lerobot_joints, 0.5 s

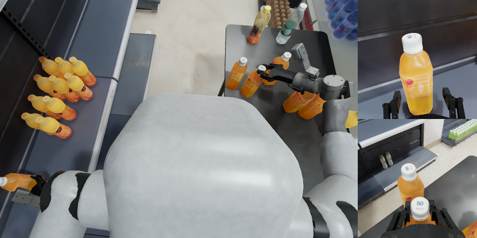R joints 24 43 -13 -69 23 13 60, 557 -273 204, 56 72 -42, 79 -61 0, 31. L joints 68 17 -19 -98 -55 -42 36, -8 639 63, 30 92 -24, 95 -31 0, 71. Camera 17 26 894, 37 4 -93, 11 -99 0
{"right_j1.pos": 24.3, "right_j2.pos": 42.9, "right_j3.pos": -13.3, "right_j4.pos": -68.7, "right_j5.pos": 22.7, "right_j6.pos": 13.3, "right_j7.pos": 59.6, "right_grip.pos": 43, "left_j1.pos": 67.9, "left_j2.pos": 16.5, "left_j3.pos": -18.5, "left_j4.pos": -97.6, "left_j5.pos": -54.5, "left_j6.pos": -41.9, "left_j7.pos": 35.8, "left_grip.pos": 99}

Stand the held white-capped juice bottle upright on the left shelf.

{"right_j1.pos": 24.3, "right_j2.pos": 43.0, "right_j3.pos": -13.5, "right_j4.pos": -68.6, "right_j5.pos": 22.8, "right_j6.pos": 13.1, "right_j7.pos": 59.6, "right_grip.pos": 0, "left_j1.pos": 70.3, "left_j2.pos": 12.0, "left_j3.pos": -17.7, "left_j4.pos": -101.4, "left_j5.pos": -50.2, "left_j6.pos": -42.4, "left_j7.pos": 36.6, "left_grip.pos": 100}
